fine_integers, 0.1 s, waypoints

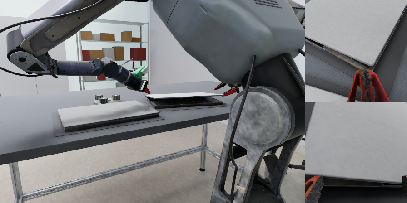R 233 -382 60, 42 76 -49, 91 -32 28, 76. L 285 30 85, 21 -83 -52, -97 -24 0, 0. Camera -509 451 254, 85 -48 -23, -49 -87 0
23309,-38218,6050,-18683,-15646,-13264,7638,28476,2952,8483,18210,-14214,10227,0

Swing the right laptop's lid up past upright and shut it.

23790,-37880,6966,-18366,-15524,-13605,7571,28478,2951,8484,18193,-14212,10232,0
